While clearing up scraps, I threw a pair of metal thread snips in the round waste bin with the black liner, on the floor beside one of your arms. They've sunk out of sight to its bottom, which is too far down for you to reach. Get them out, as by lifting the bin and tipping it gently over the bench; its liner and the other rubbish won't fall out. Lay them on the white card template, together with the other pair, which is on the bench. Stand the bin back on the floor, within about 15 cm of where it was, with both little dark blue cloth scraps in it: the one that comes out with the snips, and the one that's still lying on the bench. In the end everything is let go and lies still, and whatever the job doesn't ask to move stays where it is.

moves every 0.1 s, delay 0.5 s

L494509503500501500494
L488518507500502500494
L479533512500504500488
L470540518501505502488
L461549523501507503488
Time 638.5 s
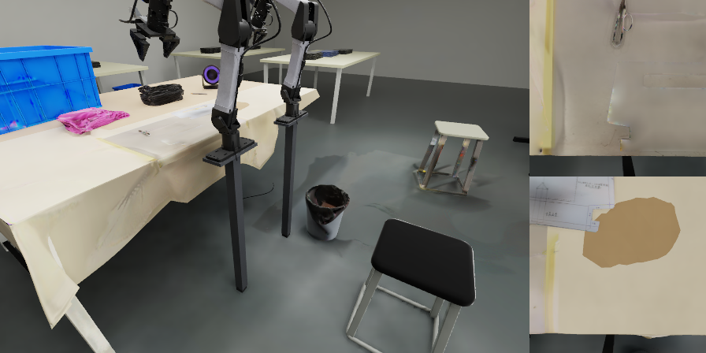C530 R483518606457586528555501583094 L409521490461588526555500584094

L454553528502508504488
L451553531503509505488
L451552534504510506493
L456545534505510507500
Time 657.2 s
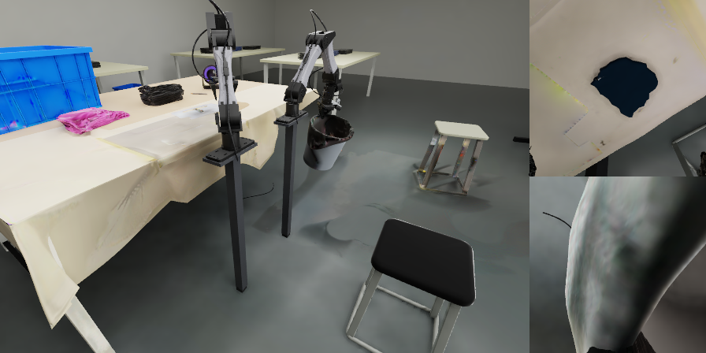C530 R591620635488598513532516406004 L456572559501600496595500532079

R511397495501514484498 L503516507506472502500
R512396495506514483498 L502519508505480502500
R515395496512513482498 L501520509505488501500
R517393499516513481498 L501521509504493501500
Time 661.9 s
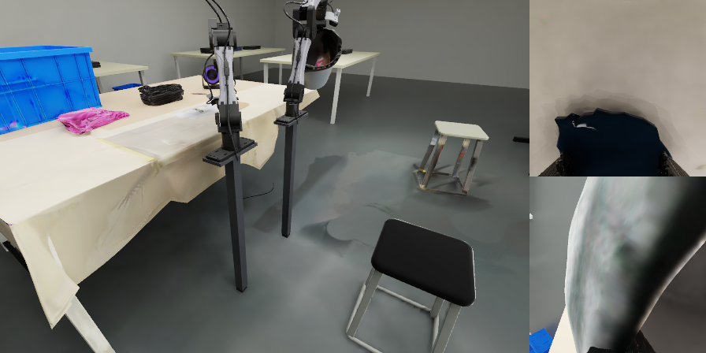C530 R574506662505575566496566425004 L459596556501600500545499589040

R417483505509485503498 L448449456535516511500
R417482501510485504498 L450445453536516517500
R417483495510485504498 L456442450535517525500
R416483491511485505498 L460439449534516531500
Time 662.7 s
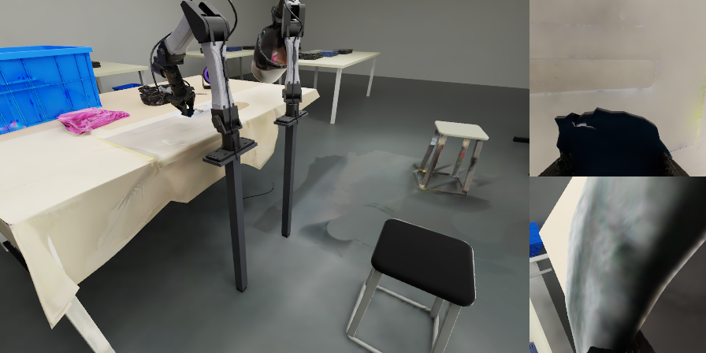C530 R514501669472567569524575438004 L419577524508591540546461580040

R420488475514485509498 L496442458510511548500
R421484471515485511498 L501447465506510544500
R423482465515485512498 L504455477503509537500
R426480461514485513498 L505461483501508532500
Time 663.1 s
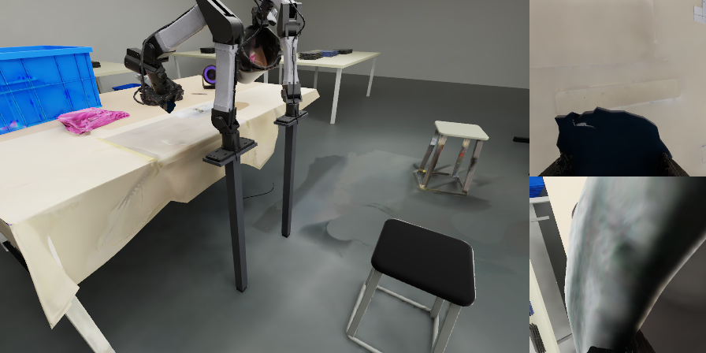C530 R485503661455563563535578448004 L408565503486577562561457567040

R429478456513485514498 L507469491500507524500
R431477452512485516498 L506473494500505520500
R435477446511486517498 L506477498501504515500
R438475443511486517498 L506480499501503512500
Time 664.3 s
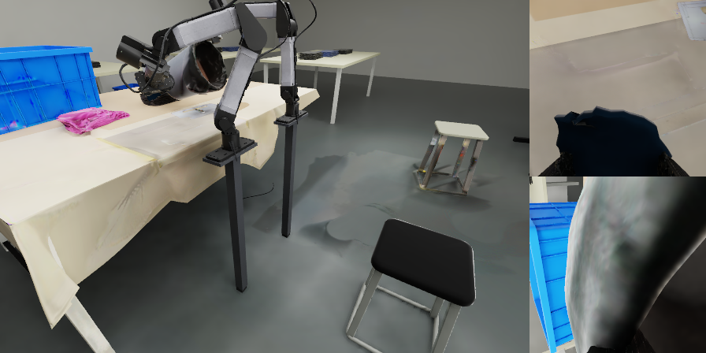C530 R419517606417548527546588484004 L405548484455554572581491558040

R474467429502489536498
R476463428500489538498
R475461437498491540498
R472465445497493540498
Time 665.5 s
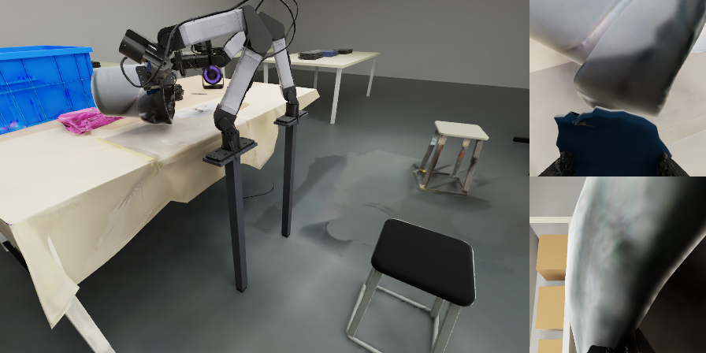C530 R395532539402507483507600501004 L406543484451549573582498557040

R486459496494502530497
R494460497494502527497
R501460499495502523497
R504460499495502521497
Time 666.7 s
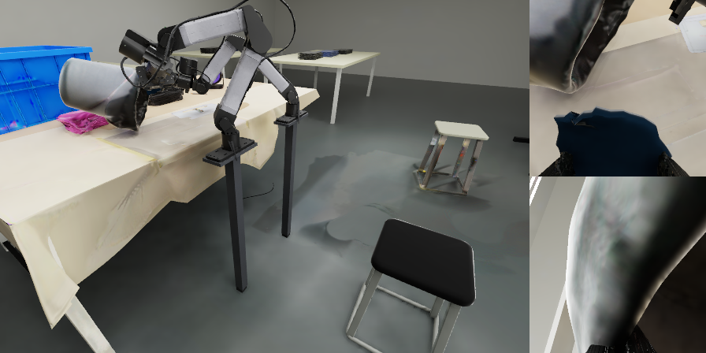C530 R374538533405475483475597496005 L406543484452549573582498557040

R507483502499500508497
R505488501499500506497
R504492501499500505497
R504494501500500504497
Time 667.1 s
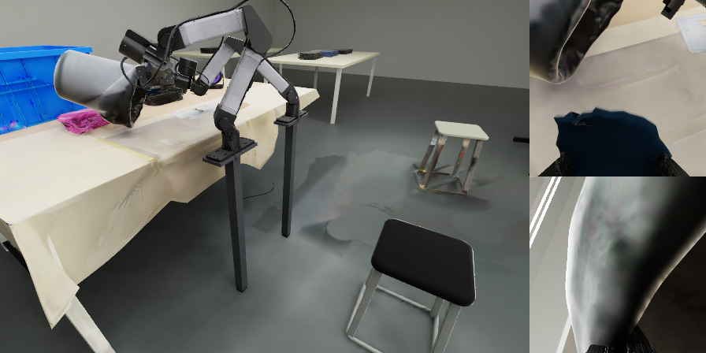C530 R374535533407467485468595495005 L406543484452549573582498557040

R504494500500500503497
R503495500500500503497
R503495500500500503497
R503495500499500503497
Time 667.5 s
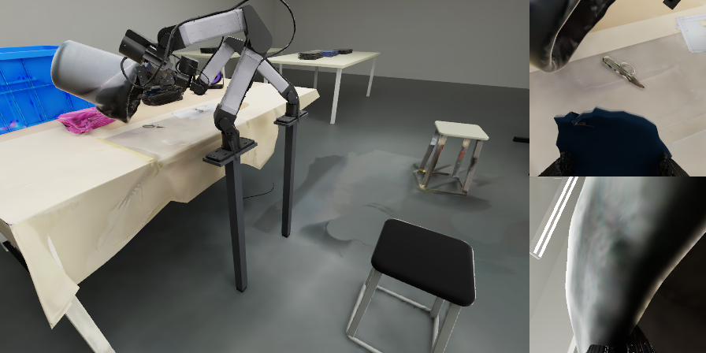C530 R375531533408462486463593494004 L406543484452549573582498557040

R503494500499500503497
R504494500499500503497
R504494500500500503497
R504494500500500503497
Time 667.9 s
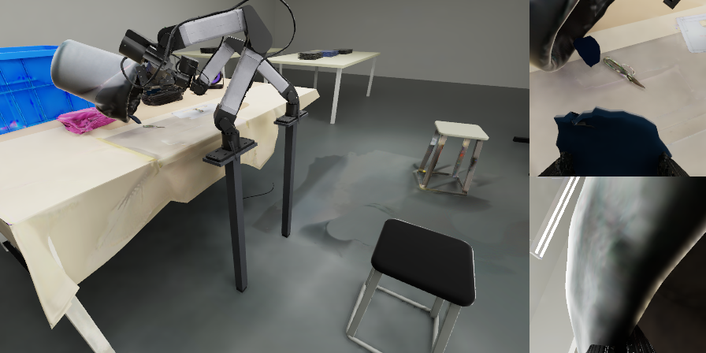C530 R375531533409462486462592494004 L406543484452549573582498557040

R504494500500500503497
R504481500500499501497
R504467500500499498497
R509443505501500492497
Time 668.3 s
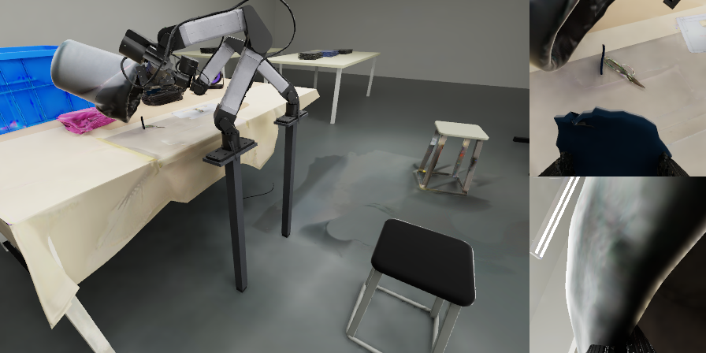C530 R375531533409462486462592494004 L406543484452549573582498557040

R514419510502501487497
R535409528503504481497 L496504509496502499500
R555410544503506479497 L493507517493503499500
R565432562502510475497 L487510535488505500500
R563465575502513469497 L481512548486506500500
R545504585500518466497 L477509562485503503500
R529534589497520462497 L472503568486499507500
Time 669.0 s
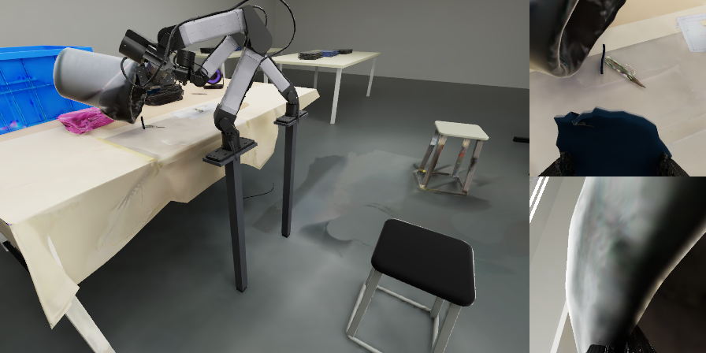C530 R374527533404477486477597496004 L406543484451549572582498557040

R522545590495523462497 L475489574490496513500
R527538591493524466497 L477479576495493517500
R537523588492525472497 L486473576501490517500
R541511586492525476497 L493468577506489517500
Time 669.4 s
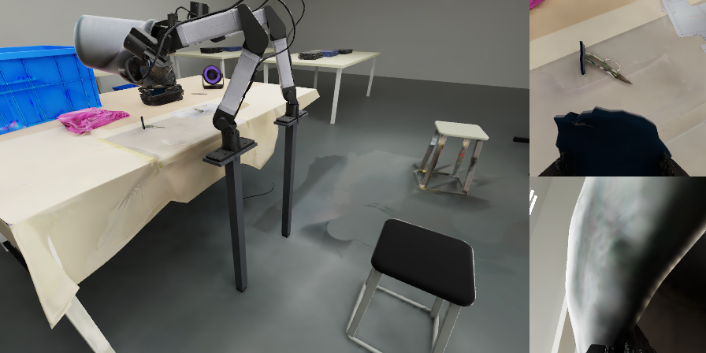C530 R392495551401489496489599498004 L406548497460558571588504547040

R547509583491525478497 L503463576511489515500
R551514581490526477497 L510460575515489514500
R555523572489525476497 L519457572518489512500
R557531564488524474497 L526455569521489510500
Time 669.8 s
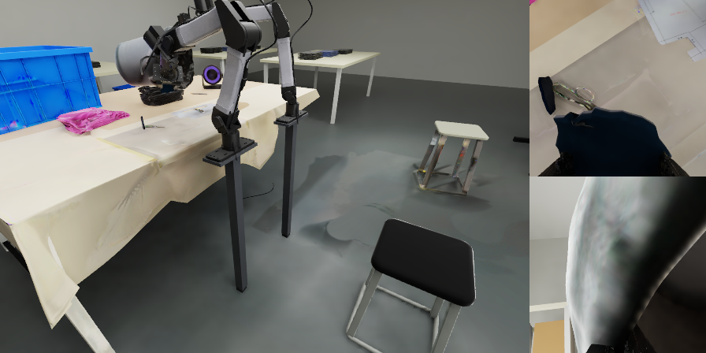C530 R398503577403519517518598494004 L406551519462565566591514538040

R552535547488519475497 L535453565523490508500
R547534534488516478497 L541452561525490506500
R536532518490510482497 L548452554527490503500
R527528509491507485497 L554452549528491501500
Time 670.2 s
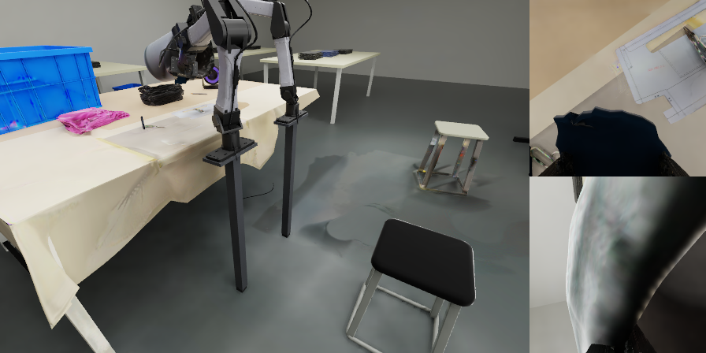C530 R412497609416534543529594480004 L414546546455557568589526538040

R518525501492504488497 L557454540528491498500
R513522500494503490497 L559454534529491495500
R512522499495502491497 L551459525526492494500
R512521499495502491497 L544463519524492493500
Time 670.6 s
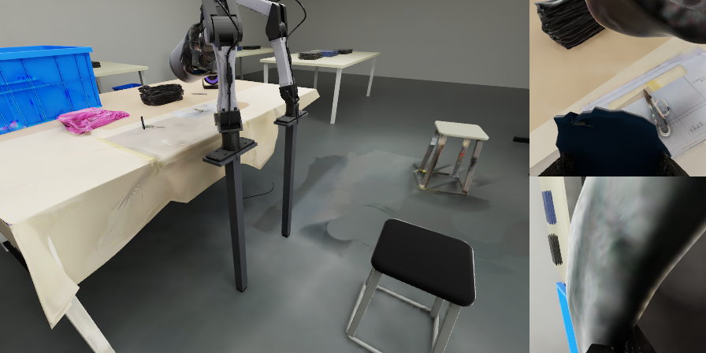C530 R425498627432548556535588468004 L431539565451544575587526541040

R512521499495502491497 L528470513520492494500
R511521499495502491497 L519475510516493494500
R510520499495501491497 L511479508513494495500
R509517500496501493497 L509481507511495496500
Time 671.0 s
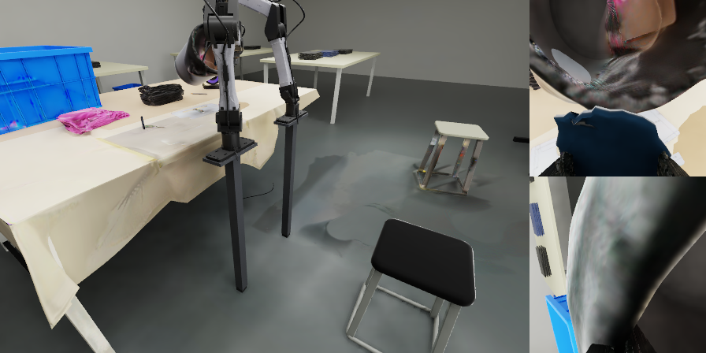C530 R427500628436552556538585464004 L454531577452529583587518545040

R507513500497501494497 L508484508509496497500
R505507501499501497497 L507487508508497497500
R503503501 L505488508507497497500
L505488507506497497500
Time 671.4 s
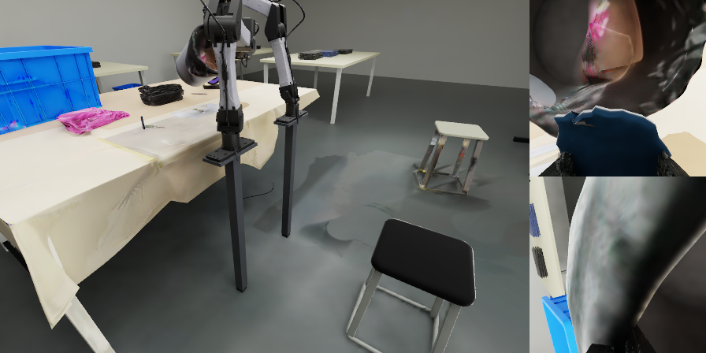C530 R428501627437554556539584463004 L464526580450520584587509549040

L505489507506498498500
L506489508506498498500
L505493506504499499500
L503495503503499499500
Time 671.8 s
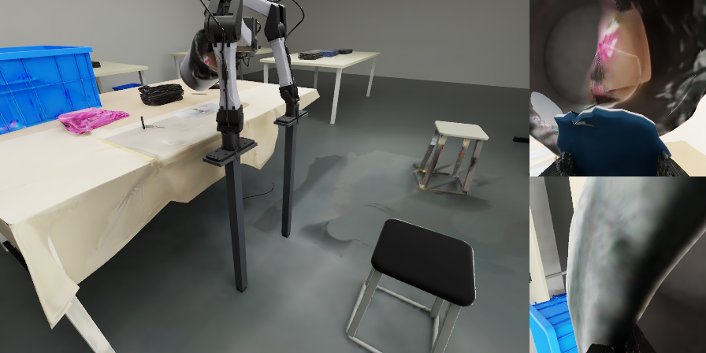C530 R430505627441559555544581460004 L465524580449517584586506551040

L500496501
L499497500
hold
R500497500
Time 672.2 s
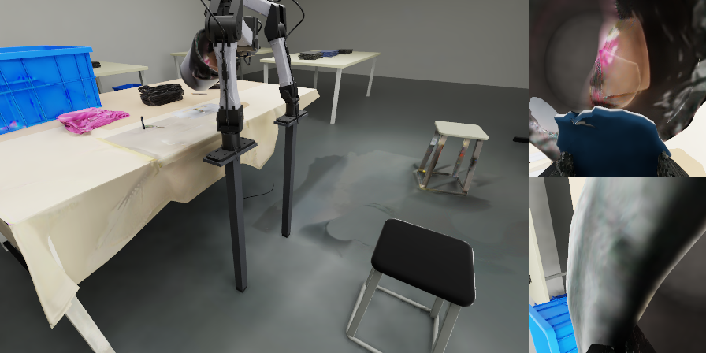C530 R430505627441559555544581460004 L466523581448515584585503552040

R500496500
R500496500
R500496500
R500496500
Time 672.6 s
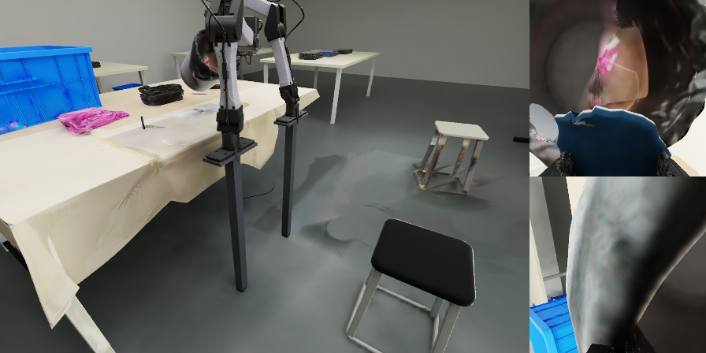C530 R430506627441560555544580460004 L466521582447514584585501553040

R500497500
R500497499
R500497499
R501496499
R501496499
R501497499 L496502511
R501497499 L491504521
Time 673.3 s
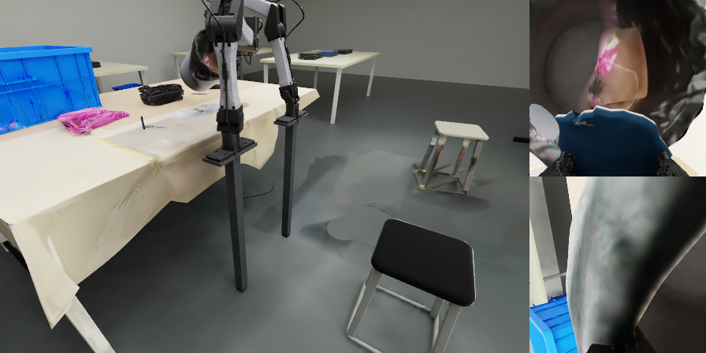C530 R430506628441560555544580460004 L466521582447513584585501553041

R501497499 L485506531
R501497499 L477507535
R501497499 L474506537
R501497499 L475504538
R501497499 L479507535501503501500
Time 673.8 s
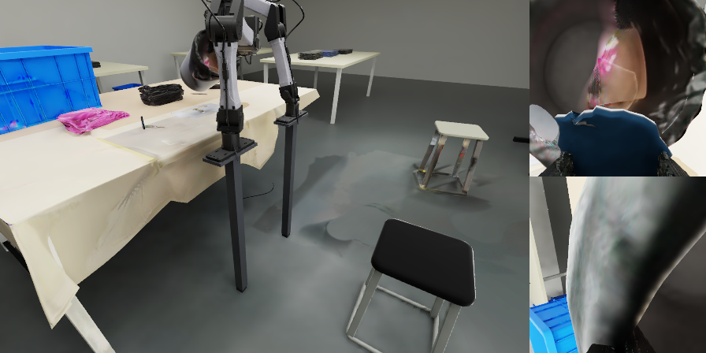C530 R430506628441560555544580460004 L466521582447513584585501553041

R501497499 L482510531500504501500
R501497499 L484515528500504501500
R501497499 L485517526500503501500
R501497499 L486517523501503502500
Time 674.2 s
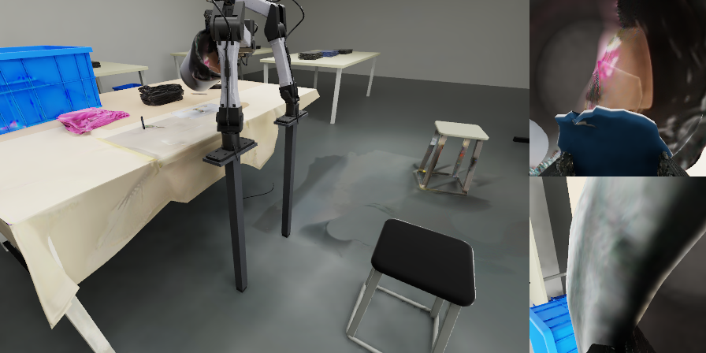C530 R430506628441560555544580460004 L459524594445515582583501556041

R501497499 L487516520501503502500
R501497499 L490509515501503502500
R501498499 L492503512501502502500
R501498499 L495497508502502502526
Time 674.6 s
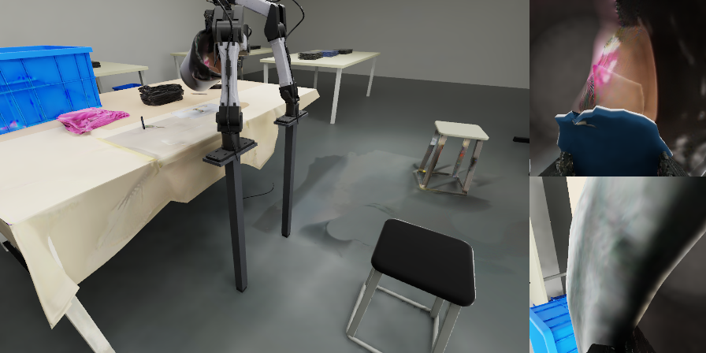C530 R430506628441560555544580460004 L453529604445515582583500555041

L496496505502502502526
L496499503501502501515
L496500503
L496501503
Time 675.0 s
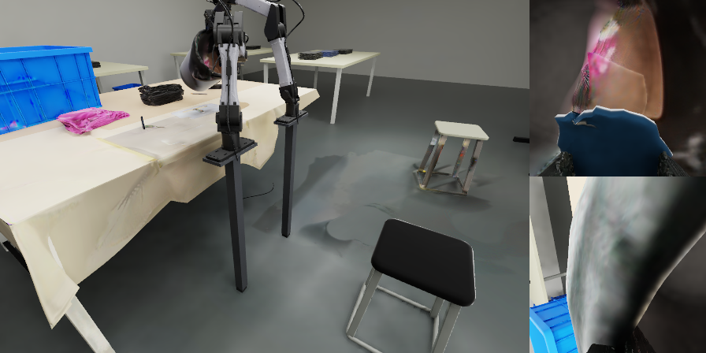C530 R430506628441559555544580460004 L450536609446516582584501555041

L495501503
L502498495
L510495487
L523491470
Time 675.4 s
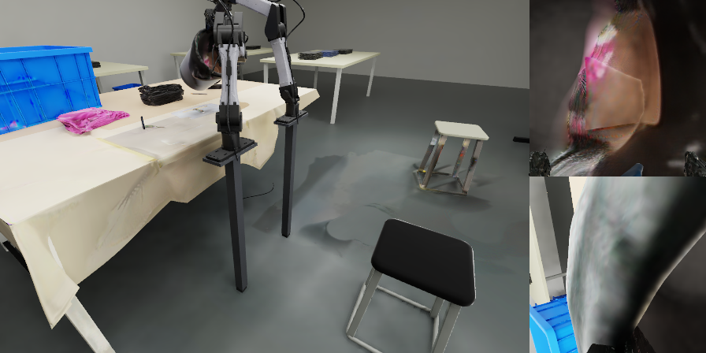C530 R430505627441559555543581460004 L450534610446515583584500554065

L533485453
L540470438501500501515
L539458429503499501515
L502473429495495503507
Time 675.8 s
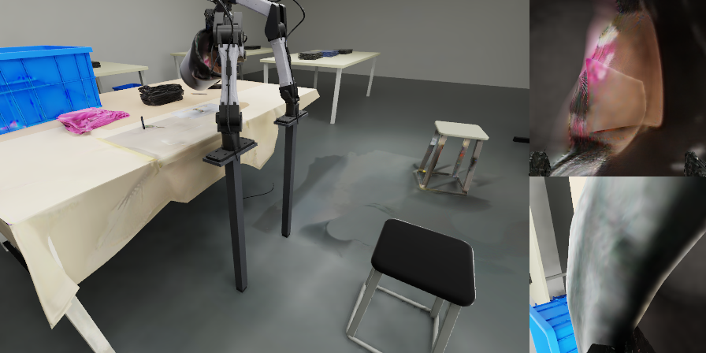C530 R430505627441559555543581460004 L449534610447514583584500554065

L466497432485492505500
L437524438474490505500
L424543439467490505500
L431551436463494502500
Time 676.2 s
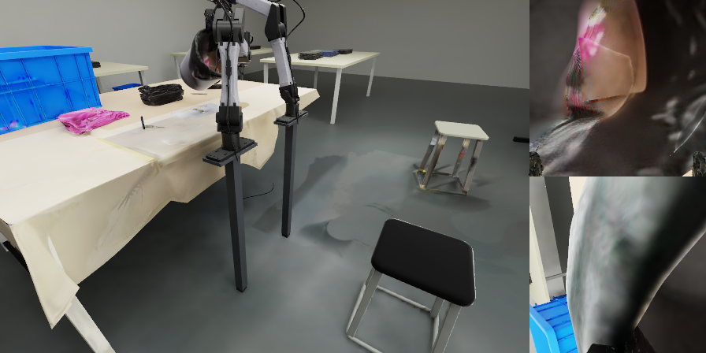C530 R430505627441559555543581460004 L459533599450516585586502550076

L443552433463497499500
L455550426464500495500
L462549421465500491500
L460552428465500486500
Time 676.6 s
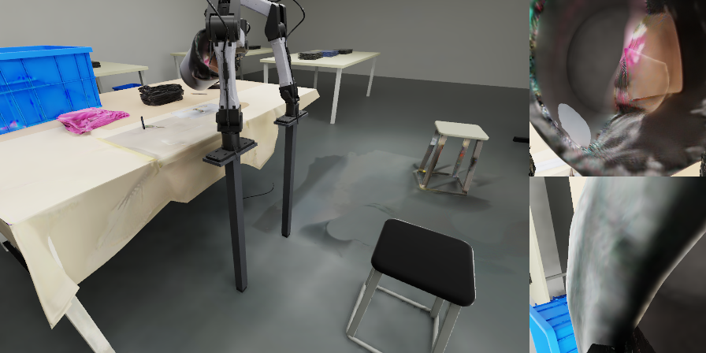C530 R430505627441559555543581460004 L449526581443520580582508556080

L457554437465500481500
L448552454468500477500
L442547469472500474500
L442545470477501470500
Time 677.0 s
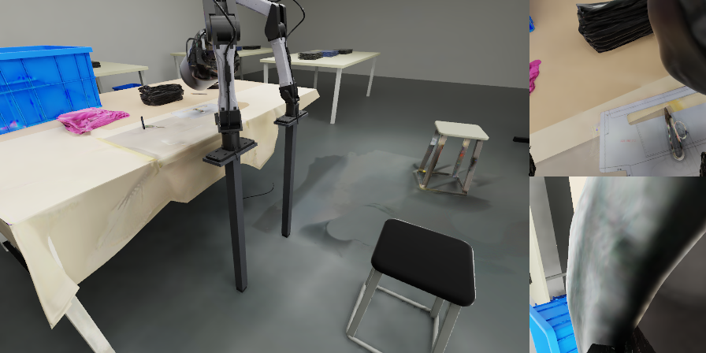C530 R430505627441559555543581460004 L425537562436543564577525559080

L445542465480500468500
L456534458485500468500
L466528457489500468500
L486523461492501471500
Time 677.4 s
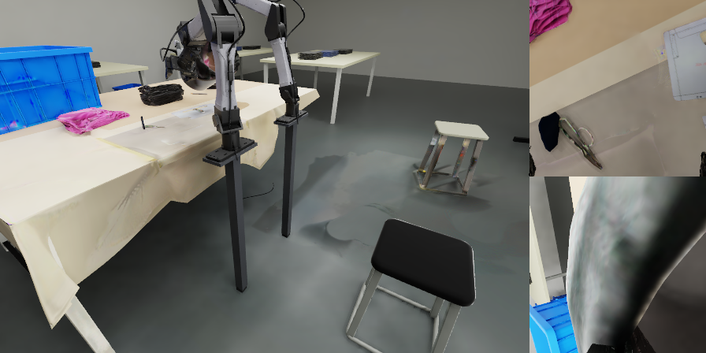C530 R430505627441559555543581460004 L402549545441568543576529558080

L499520468494502474500
L515517478495503479500
L520514485495503483500
L523512490496503486500
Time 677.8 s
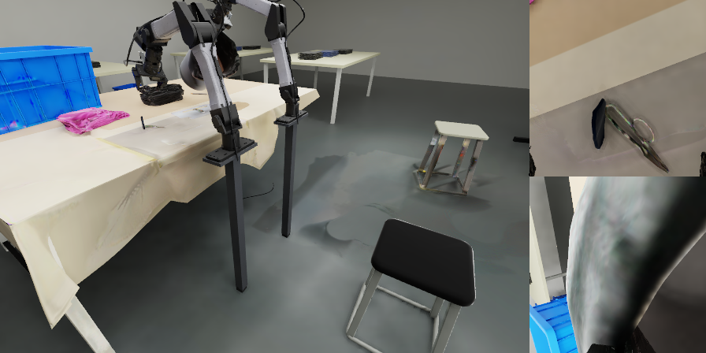C530 R430505627441559555543581460004 L374558536457585529578519560080

L521510493496502488500
L519510493496502490500
L517510492496501491500
L517510492497501491500
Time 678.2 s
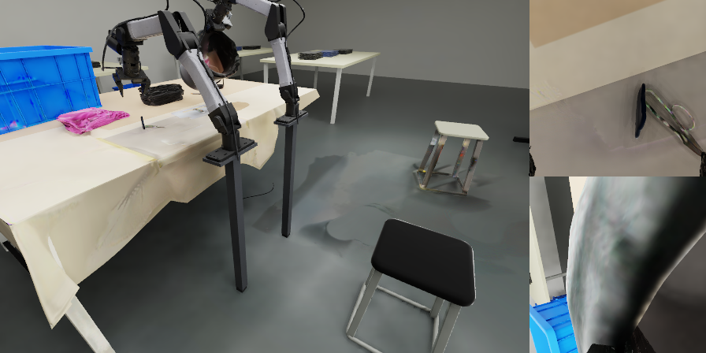C530 R430505627441559555543581460004 L364561528469591527578509562080

L517510493497501491500
L515509493497501492500
L512507495497500494500
L508505496498500496500
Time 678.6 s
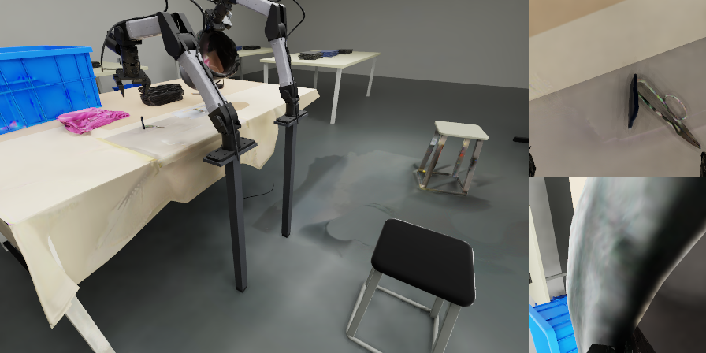C530 R430505627441559555543581460004 L365561528474593526580505560080

L504503498
L502501499
hold
hold
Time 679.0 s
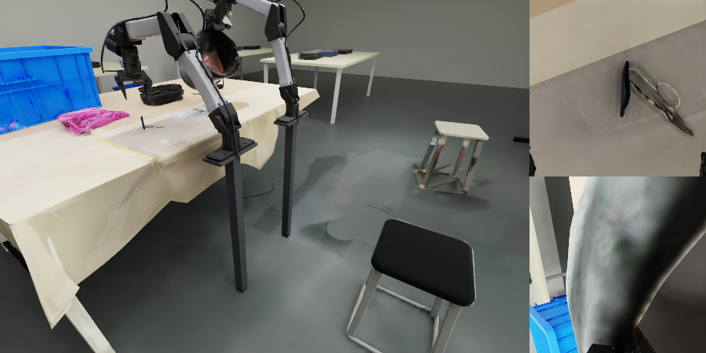C530 R430505627441559555543581460004 L368562527478594526580503559080

hold
hold
L497512504500501500494
L494524507499503500494
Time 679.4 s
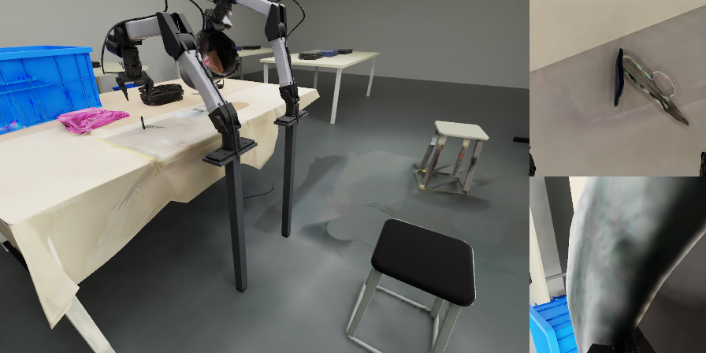C530 R430505627441559555543581460004 L370563526482595524581501559080

L490541512499505499488
L488553517499506499488
L488552517500506500488
L490544516501505502488
L491534515502504503488
L491528514502503504488
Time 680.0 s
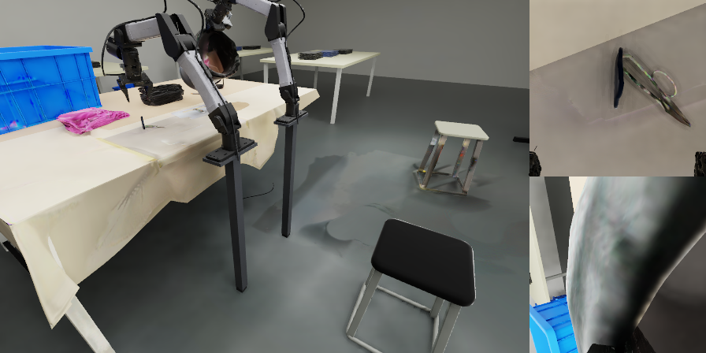C530 R430505627441559555543581460004 L369567526483596523581500559072

L492523513502502504488
L495521512502502504490
L497516511502502503495
L497512510502502503500
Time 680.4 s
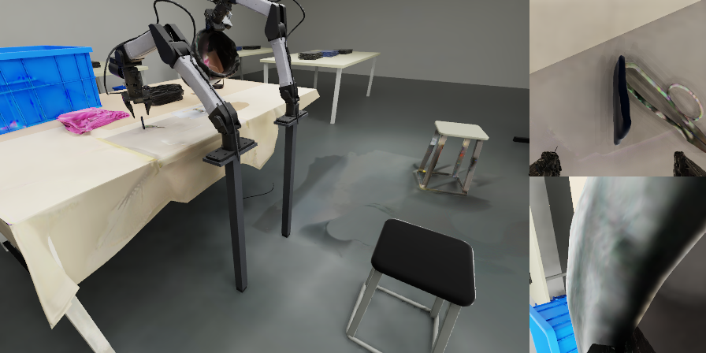C530 R430505627441559555543581460004 L367584527489597521583498556053

L498508510501502503488
L500506509501502502494
L501505508501502502488
L501505508501502502488
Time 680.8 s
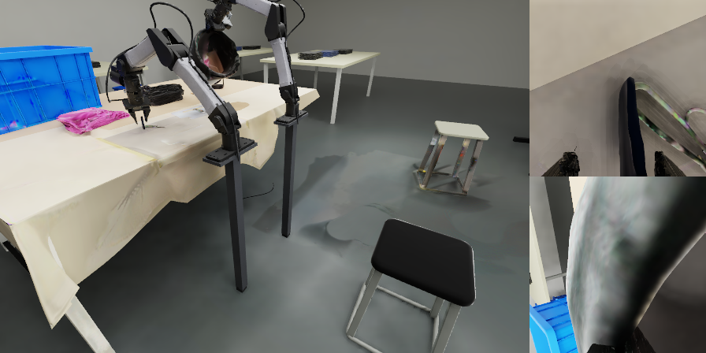C530 R430505627441559555543581460004 L366591529488597522583498556038

L502505508500502501488
L502503508500502501490
L502503507500502501492
L501501505500501501494
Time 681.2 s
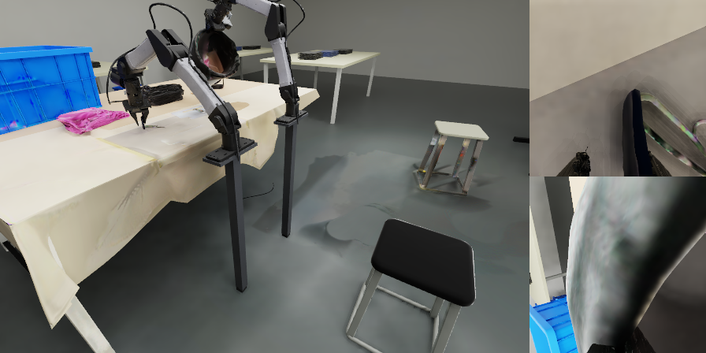C530 R430505627441559555543581460004 L365592529486596522583499556027

L499501502500501501495
hold
hold
hold
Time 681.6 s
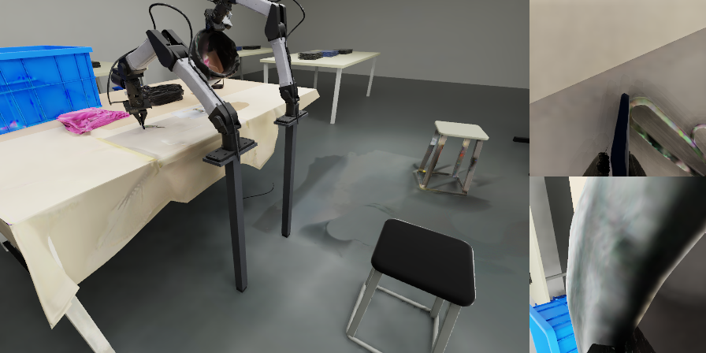C530 R430505627441559555543581460004 L365593530486596523584499555008

L501501498500499500504
hold
hold
L501501498
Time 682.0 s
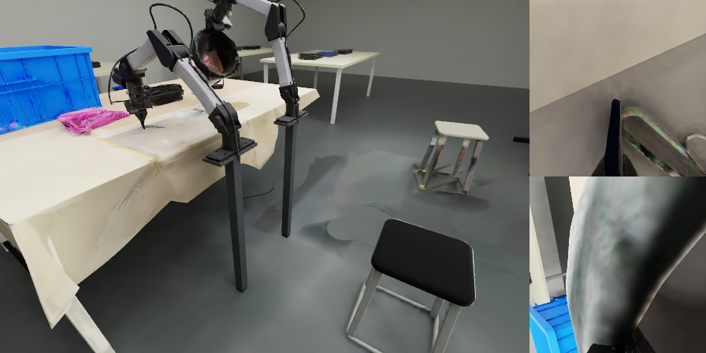C530 R430505627441559555543581460004 L365593532485596523584500554004

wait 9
L504491499
L507482500500500501500
L523472509500502507500
L539463518500503512500
L559453529502505518500
L562442539506505525500
L557430537513502531500
L549424532518499534500
L547422523522496533500
L546422517525495531500
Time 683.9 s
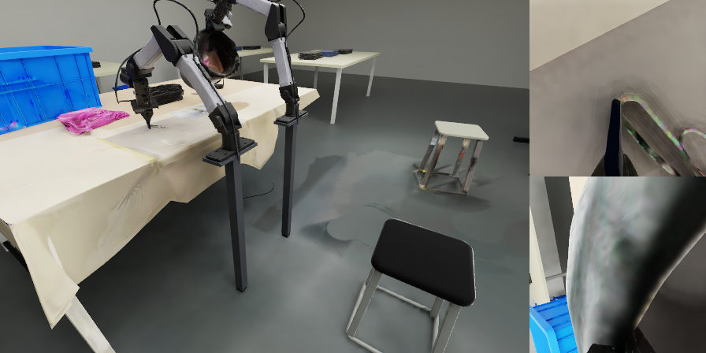C530 R430505627441559555543581460004 L375593533485597521587503549004

L545419519530495528500
L543416523533494526500
L536414539536493522500
L531415551537493518500
